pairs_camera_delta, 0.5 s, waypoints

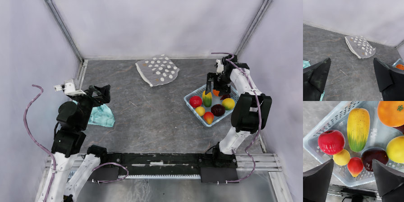R 356 -49 958, -13 23 96, 99 13 10, 76. L -227 -53 707, 10 -85 51, 91 -13 -40, 89. Camera 950, -3 -50 -87

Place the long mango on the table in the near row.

R: position x=+10 y=-23 z=+10 rotation rx=+3.4 ry=+4.5 rz=+10.7 grip=-1 | L: position x=+0 y=+0 z=+0
